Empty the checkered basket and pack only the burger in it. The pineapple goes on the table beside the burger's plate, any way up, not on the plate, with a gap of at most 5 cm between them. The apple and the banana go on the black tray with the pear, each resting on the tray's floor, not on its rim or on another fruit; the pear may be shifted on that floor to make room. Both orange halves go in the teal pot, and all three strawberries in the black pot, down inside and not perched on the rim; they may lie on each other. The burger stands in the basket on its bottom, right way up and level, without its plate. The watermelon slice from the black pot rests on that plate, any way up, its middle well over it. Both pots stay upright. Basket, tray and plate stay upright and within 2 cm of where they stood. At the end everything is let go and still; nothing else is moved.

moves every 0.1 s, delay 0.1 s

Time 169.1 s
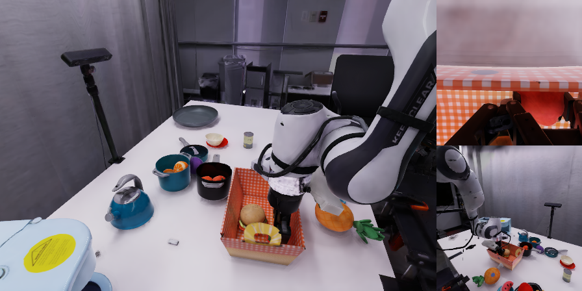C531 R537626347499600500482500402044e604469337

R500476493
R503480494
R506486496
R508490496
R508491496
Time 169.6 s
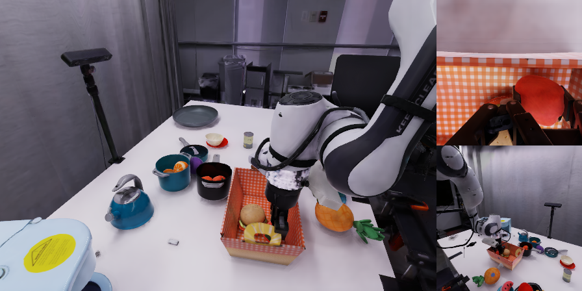C531 R535622346499600500483500402044e606467337

R508491496
R507491497
R506493499
R506496501
R505499502
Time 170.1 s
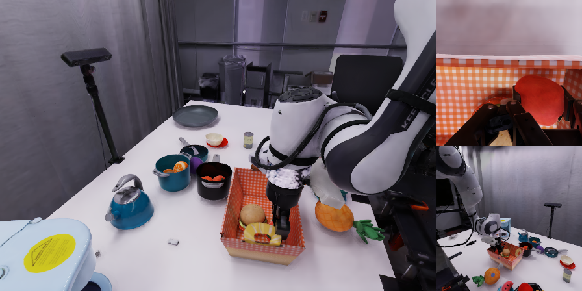C531 R535620344500600500482500402044e607466336

R504500502
R502501501
hold
hold
R498501499
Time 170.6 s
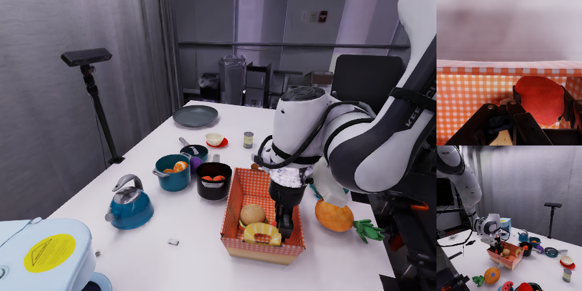C531 R537620345501600500482501402044e609464336

R498500500
R498500500
R498500500
R498500500
R498500500
R498500500
R500486500
R502472500
R502451500
R505434500
R498434510499505498490
R491441520498509496490
